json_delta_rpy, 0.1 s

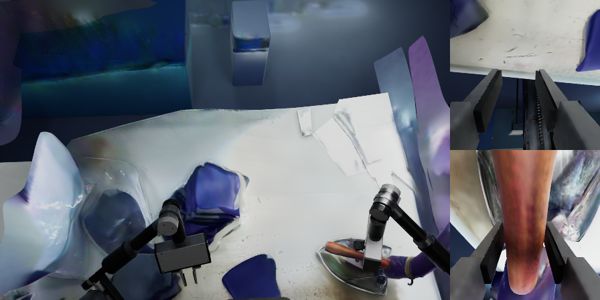R 259 -416 104, -25 -18 -95, 92 -34 -17, 30. L 214 157 110, -55 -10 -83, 18 -98 0, 26. Camera 57 46 1337, 44 -1 -90, -4 -100 -1

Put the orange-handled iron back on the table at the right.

{"right": {"position": {"x": -0.1, "y": -0.3, "z": 1.1}, "grip": 0.00}}
